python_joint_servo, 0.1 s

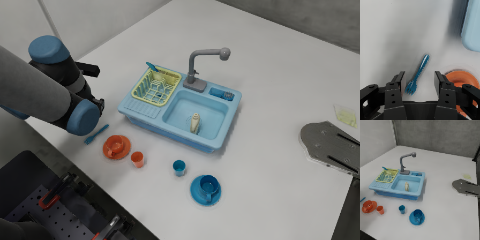R joints -170 -72 140 -166 -87 -13, 378 219 118, 12 7 -99, 40 -92 -2, 40. Camera 171 -317 742, 47 36 -81, 61 -79 0
arm.servo_j([-2.959, -1.250, 2.441, -2.901, -1.524, -0.226])
arm.gripper.move(0.040)

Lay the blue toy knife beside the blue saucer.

arm.servo_j([-3.033, -1.261, 2.258, -2.675, -1.449, -0.715])
